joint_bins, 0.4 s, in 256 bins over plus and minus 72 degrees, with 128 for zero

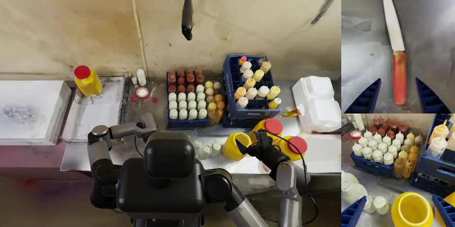R joints 62 -49 -71 -129 56 -57 43, 243 -421 401, 76 29 -59, 38 -92 3, 102. L joints -61 38 -71 -94 -113 -80 30, 308 87 82, -11 1 -99, 13 99 -1, 52. Camera -106 -34 1343, 46 0 -89, 0 -100 0

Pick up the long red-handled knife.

128 128 128 128 128 128 128 255 125 114 120 164 131 142 147 129
